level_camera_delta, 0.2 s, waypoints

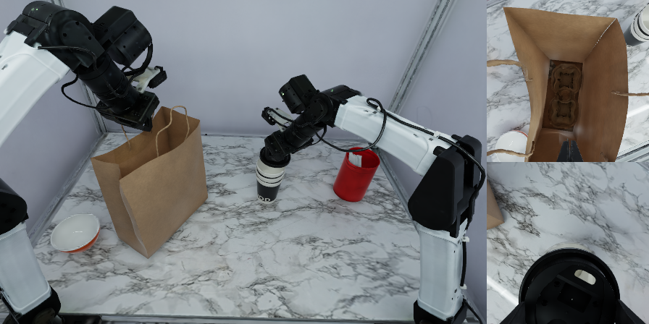R 116 470 581, -30 86 41, 80 0 59, 70. L -192 331 481, 17 89 41, 92 0 -39, 2. Camera 682, 3 66 75, 100 -4 0

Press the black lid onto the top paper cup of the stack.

R498520505494500496496 L500500500500500500501
